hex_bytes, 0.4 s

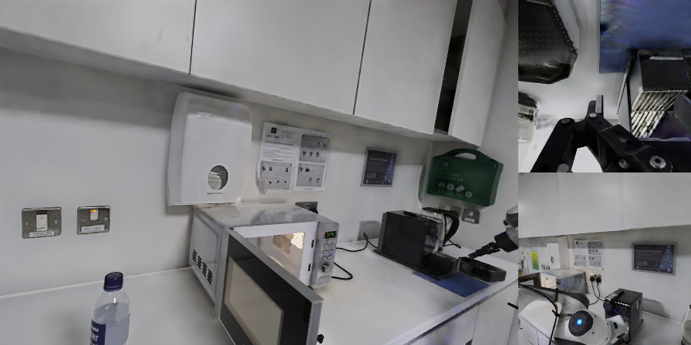R 1004 367 1112, -38 72 59, -83 2 -56, 72. Camera 483, 1 10 100, 99 -12 0

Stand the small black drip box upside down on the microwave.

8EC61171B7CB7847D2485
